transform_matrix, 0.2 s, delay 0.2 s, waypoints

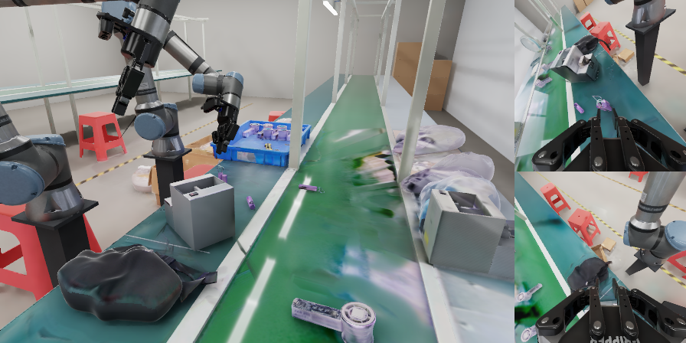R 330 -350 349, -21 -44 -87, -74 65 -15, 31. L 380 73 136, 10 -68 -72, -84 34 -43, 26. Camera 835 -917 477, -29 89 -36, 95 31 1
right matrix: -0.633 -0.744 -0.214 0.330 -0.617 0.652 -0.441 -0.350 0.468 -0.147 -0.871 0.349; gripper: 0.031
left matrix: -0.541 -0.836 0.097 0.380 -0.647 0.340 -0.682 0.073 0.537 -0.431 -0.725 0.136; gripper: 0.026

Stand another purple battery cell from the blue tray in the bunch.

right matrix: -0.623 -0.753 -0.213 0.330 -0.624 0.642 -0.446 -0.350 0.472 -0.145 -0.869 0.349; gripper: 0.032
left matrix: -0.780 -0.619 0.087 0.378 -0.557 0.624 -0.548 0.079 0.285 -0.476 -0.832 0.165
